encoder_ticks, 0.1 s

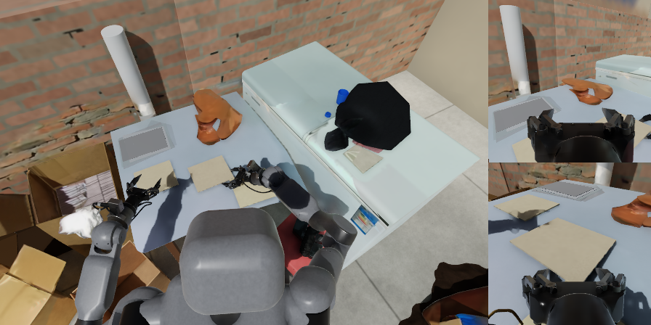R joints -12 58 -31 70 39 -22 -31, 646 10 6, 41 72 -57, 87 -50 -1, 88. L joints 76 -46 -49 -122 -50 34 6, 536 313 218, 92 -28 -26, -28 -96 2, 88. Camera -93 -50 1184, 57 -2 -82, -6 -100 -2
1911,2710,1693,2844,2492,1796,1700,88,2913,1528,1493,665,1476,2438,2121,88

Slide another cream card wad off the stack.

1933,2757,1686,2794,2485,1796,1698,88,2913,1528,1493,665,1476,2438,2121,88
